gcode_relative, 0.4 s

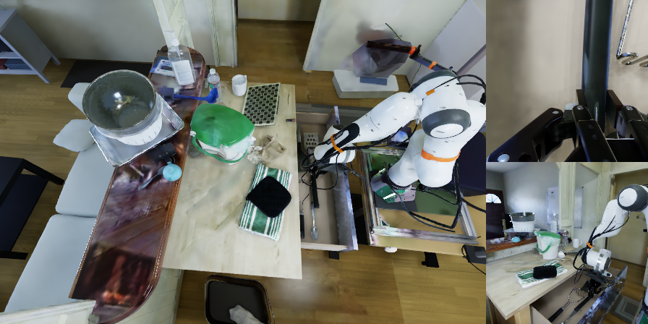R 364 -31 -157, 9 31 -95, 99 4 11, 26. Camera 706 513 1014, 5 -45 -89, -99 -11 0

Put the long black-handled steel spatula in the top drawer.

G91 G1 X-0.1 Y0.4 Z0.0 A0.0 B0.0 C0.0 S0.0
